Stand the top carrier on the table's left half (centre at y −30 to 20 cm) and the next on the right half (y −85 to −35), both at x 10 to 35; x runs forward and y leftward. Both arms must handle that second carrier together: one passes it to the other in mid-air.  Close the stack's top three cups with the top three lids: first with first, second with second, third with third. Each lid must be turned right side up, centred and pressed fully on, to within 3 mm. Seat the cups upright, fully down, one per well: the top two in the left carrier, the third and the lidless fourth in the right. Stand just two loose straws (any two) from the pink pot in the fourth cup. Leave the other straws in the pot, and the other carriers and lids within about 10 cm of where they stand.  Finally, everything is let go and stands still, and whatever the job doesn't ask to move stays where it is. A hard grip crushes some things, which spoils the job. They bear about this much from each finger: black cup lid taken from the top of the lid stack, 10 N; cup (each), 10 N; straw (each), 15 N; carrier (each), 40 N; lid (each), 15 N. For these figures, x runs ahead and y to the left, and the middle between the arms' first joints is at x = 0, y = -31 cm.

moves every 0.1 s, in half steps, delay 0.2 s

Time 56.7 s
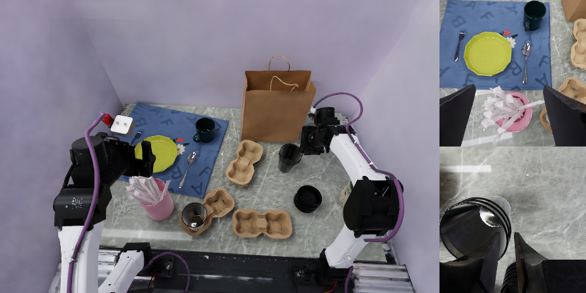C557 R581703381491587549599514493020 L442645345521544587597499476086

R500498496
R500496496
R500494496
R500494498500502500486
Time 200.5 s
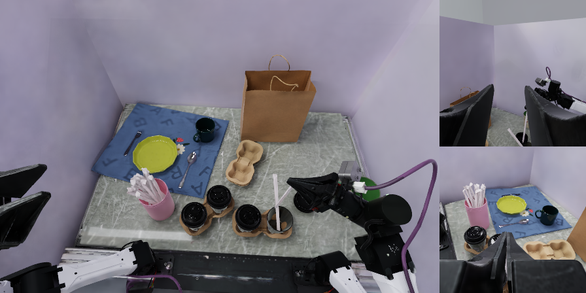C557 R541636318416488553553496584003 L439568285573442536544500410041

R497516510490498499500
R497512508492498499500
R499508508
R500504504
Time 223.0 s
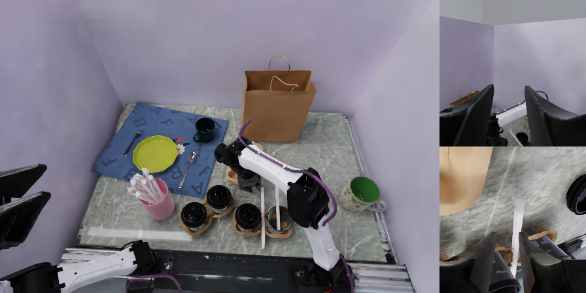C557 R533714346540590514592460496031 L439568285573442536544500410041

R524506500509504489500
R522502502509504491500
R518496505509504491500
R515490509511504493500
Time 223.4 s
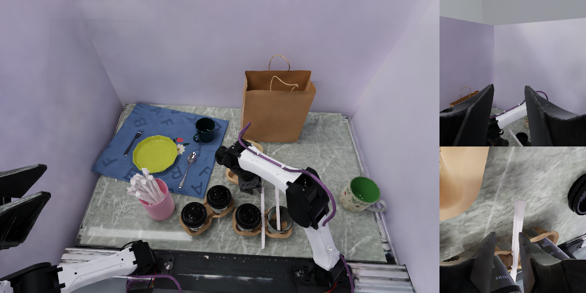C557 R534717345542590513591458495031 L439568285573442536544500410041

R515488509511504493500
R515488509511504493500
R515488509511504493500
R513488507509502493500
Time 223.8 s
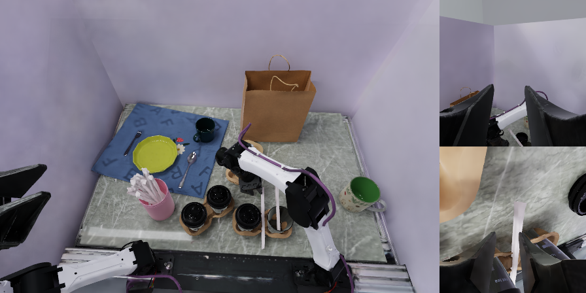C557 R535717345543590513590458495031 L439568285573442536544500410041

R510490503508502495500
R506490502
R504490500
R500490500
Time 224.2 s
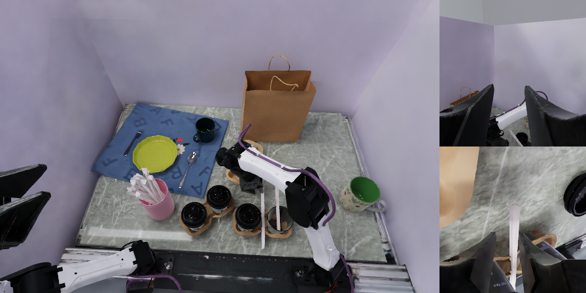C557 R536717346546588515589455492031 L439568285573442536544500410041

R498490498
R498494498
hold
hold
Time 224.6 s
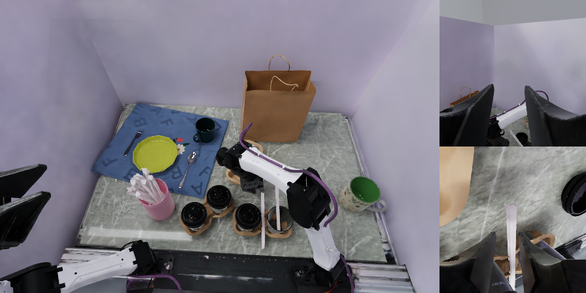C557 R537716346545588517589455491031 L439568285573442536544500410041

R500502496
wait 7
R506512502498500502500
R512520505500500502500
R511520507
R507516515504500506500
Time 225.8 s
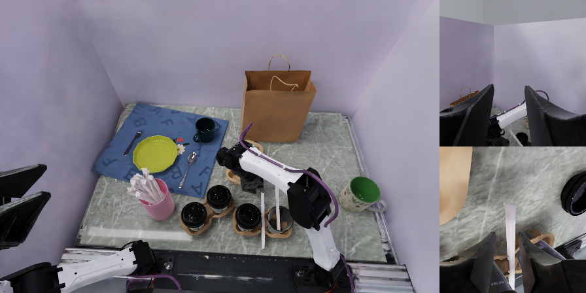C557 R537716345546587516589455491031 L439568285573442536544500410041

R504512520507498508500
R501508516505498508500
R501508516504498506500
R501510518504498506500
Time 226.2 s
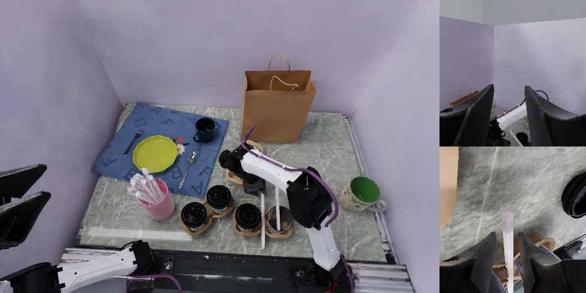C557 R540720345547587514588454491031 L439568285573442536544500410041

R501508516504498506500
R505510514
R505508514502498504500
R505506512
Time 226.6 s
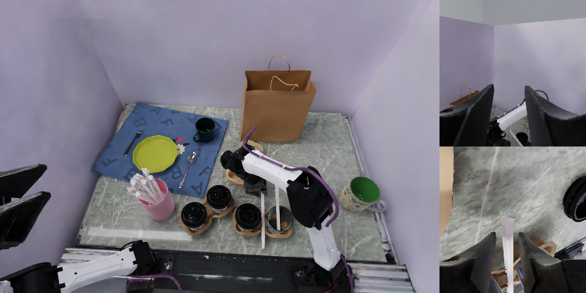C557 R541722345547587514588454491031 L439568285573442536544500410041

R501504514
R499502512
R497500512
R497498512
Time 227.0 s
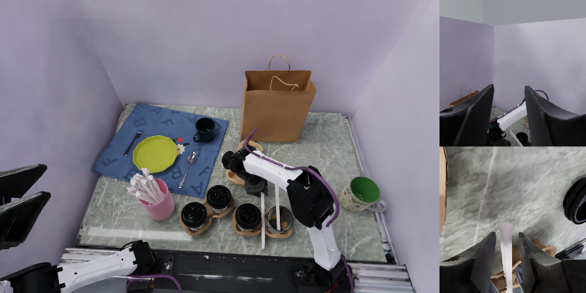C557 R542723345547587514588454491031 L439568285573442536544500410041

R497498512
R499498512
R499498510502498504479
R499498508502500504479
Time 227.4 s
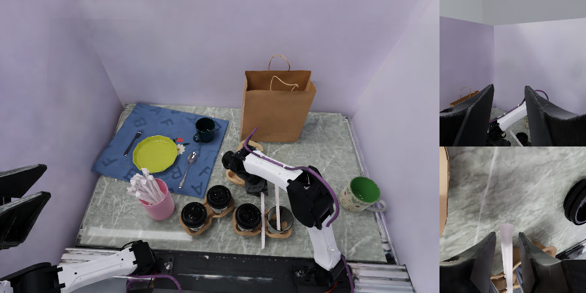C557 R542723346546587514589455491031 L439568285573442536544500410041

R498498504502500502485
hold
hold
hold
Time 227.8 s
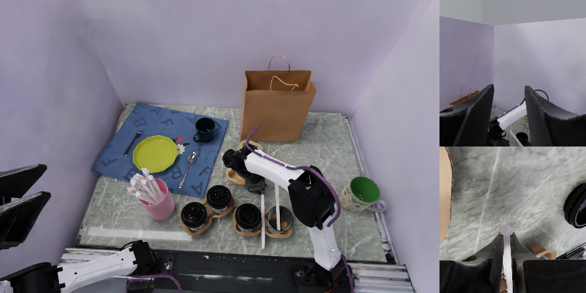C557 R542723347545588516589456491009 L439568285573442536544500410041

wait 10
R502490504
R504480506500498496500
R504472520504498498500
R501462532508498497500
R500458550512498499500
R507458562514498499500
R511464567514498497500
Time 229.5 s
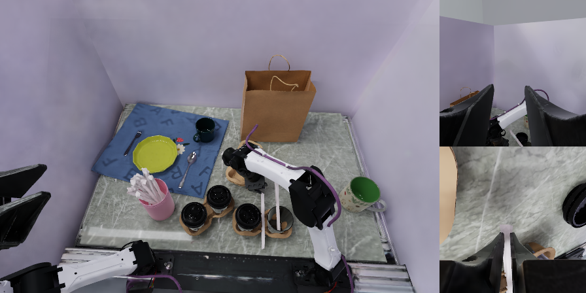C557 R540719350543588518590458490009 L439568285573442536544500410041

R513470569514498497500
R508470574516496499500
R502474578518496499500
R498470580524494504500
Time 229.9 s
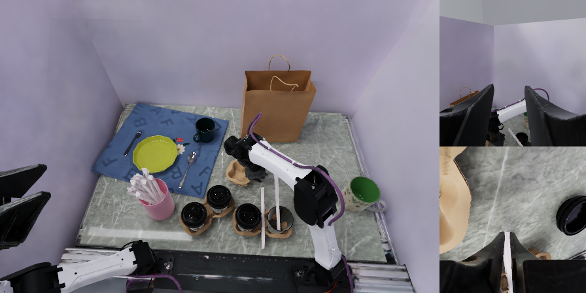C557 R540713358541588525591462487009 L439568285573442536544500410041

R494464583531494508500
R496454575537492513500
R494430573546490518500
R493408569554490524500
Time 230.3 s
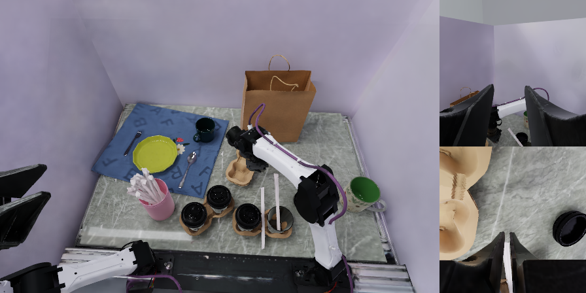C557 R540709366537586534593466485009 L439568285573442536544500410041

R493394567558488528500
R491392563560488527500
R488398557558486528500
R485400541556482528500
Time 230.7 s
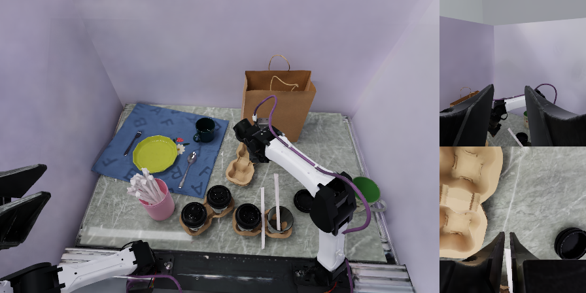C557 R540697371525581553597480484009 L439568285573442536544500410041

R480398530554478528500
R475392514553474530500
R468386507553470532500
R464386501553466532500
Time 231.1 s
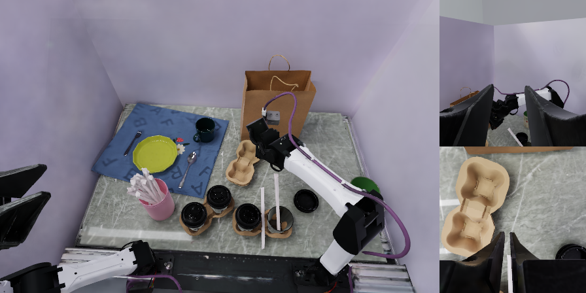C557 R541685372512569571599494489009 L439568285573442536544500410041

R460388497553464532500
R457392489553462530500
R456394481553460530500
R459400469550458526500
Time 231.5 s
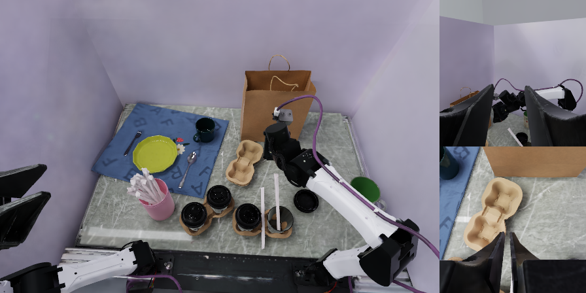C557 R540669367492550586599509504009 L439568285573442536544500410041

R461402459550456524500
R462406449548454522500
R461414441546452520500
R463432461535462515500
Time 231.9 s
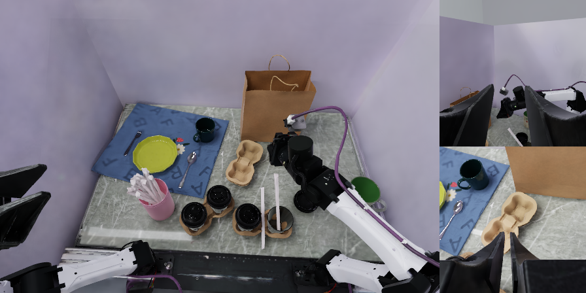C557 R540659358473531591596517522009 L439568285573442536544500410041

R460436457535460513500
R460438451535458513500
R465454461529464510500
R468446448533460511500
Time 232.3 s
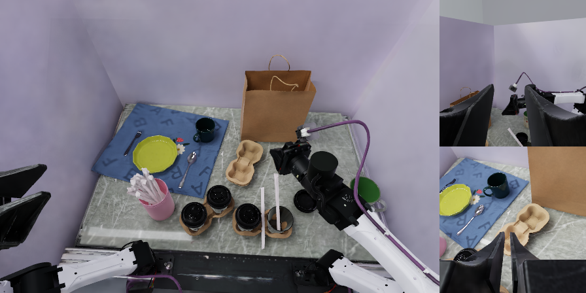C557 R538652350457517589590518540009 L439568285573442536544500410041

R469442440535456511500
R472456426533450505500
R478456423532448503500
R479460443526458502500
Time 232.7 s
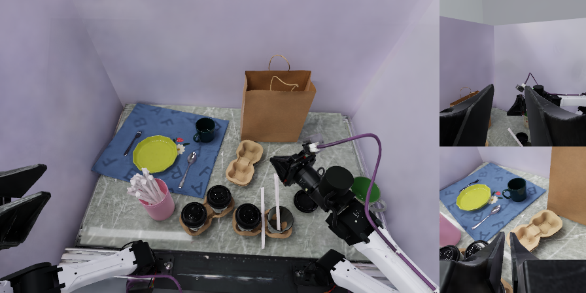C557 R537649339442506581581517556009 L439568285573442536544500410041

R478476454522460496500
R477490460515462491500
R481496463513464489500
R482502471509468489500
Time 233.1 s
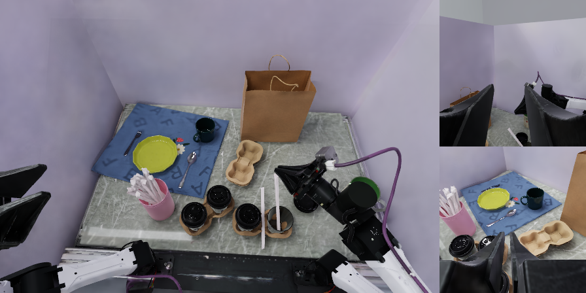C557 R538643330431497572571511569009 L439568285573442536544500410041

R484504475507472489500
R484504479507474491500
R488502481505476492500
R489502483505478492500
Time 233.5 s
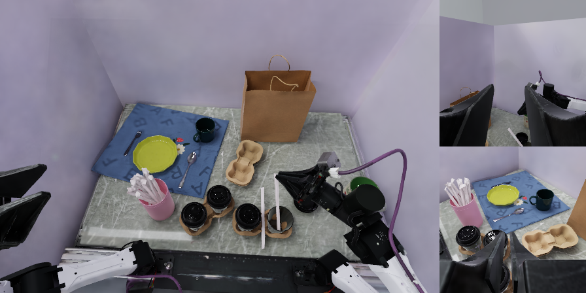C557 R537644325422498563563505578009 L439568285573442536544500410041

R491502483505478492500
R490498481508478493500
R491494487508482495500
R489492493506486498500
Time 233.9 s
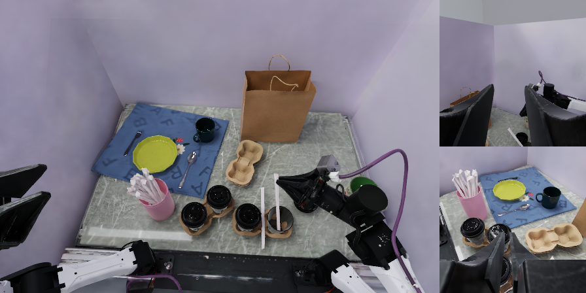C557 R537645322419500558558503581009 L439568285573442536544500410041

R488492499504490498500
R490492505504492498500
R491492507504494498500
R491490507504494500500
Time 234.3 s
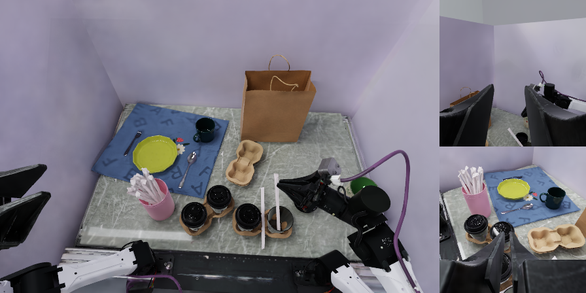C557 R537645320416500555555502584009 L439568285573442536544500410041

R492488507504496500500
R494486506506496502500
R498480504508498501500
R500478500508500503500
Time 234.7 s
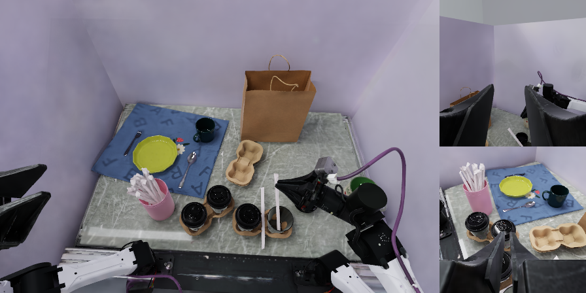C557 R536647321415502553553502585009 L439568285573442536544500410041

R500480498506500504500
R500488500
R500494500
hold
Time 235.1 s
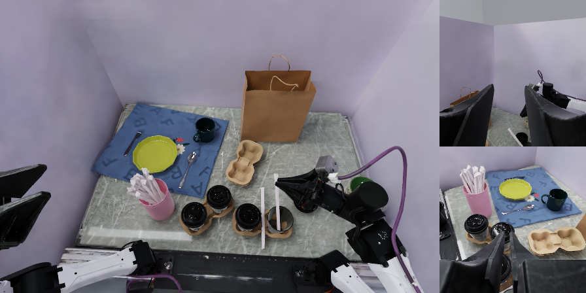C557 R536644321415500552552500585009 L439568285573442536544500410041

hold
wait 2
R498526520491512493500
R495548541485524485500
R495552542483524485500
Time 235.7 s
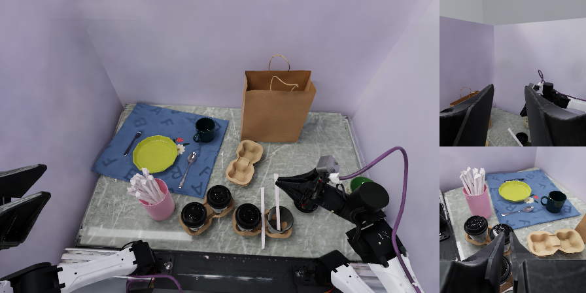C557 R536644322415499553553499585009 L439568285573442536544500410041

R498570554476532480500
R505580564474540476500
R508566550480534479500
R502572548478532478505
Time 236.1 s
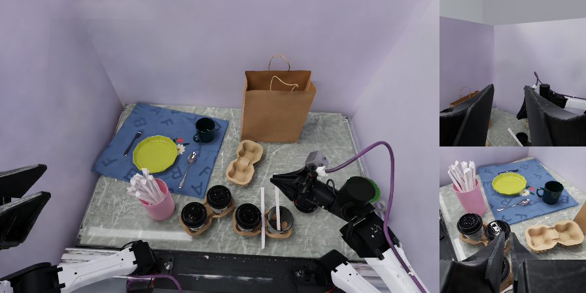C557 R534650328421509561561503579009 L439568285573442536544500410041

R502574550478534478505
R496582550474534474500
R496590552470536472500
R505566538476530480500
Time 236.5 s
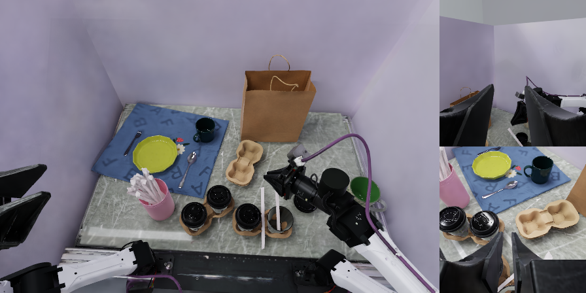C557 R532660335429523567569505572013 L439568285573442536544500410041

R509568533474532480500
R508570531472534478500
R501576534468538472517
R501586532463538469517
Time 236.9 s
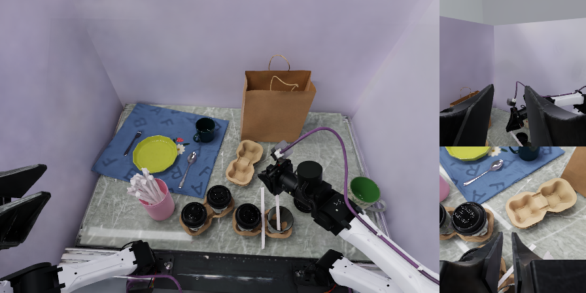C557 R530670341441538571578504562013 L439568285573442536544500410041

R510584523463542467512
R519576517465544467500
R527570510465546467500
R532568503463546465500
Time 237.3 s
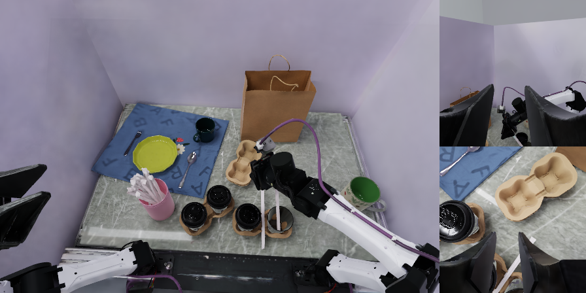C557 R527682348461559571588502547030 L439568285573442536544500410041

R538564497463546465500
R539562491463546463500
R543558483463544461500
R544556478463544459500
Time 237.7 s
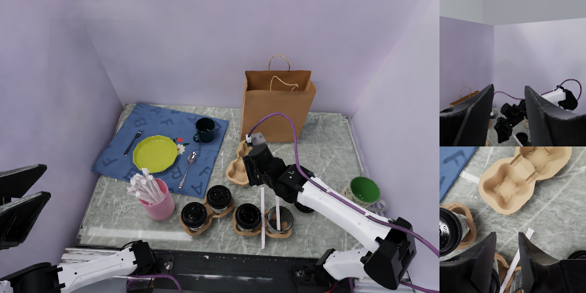C557 R527689351479572567595497532030 L439568285573442536544500410041

R548552474461544459500
R552550472460544457500
R554546470460544457500
R556542468462544455500
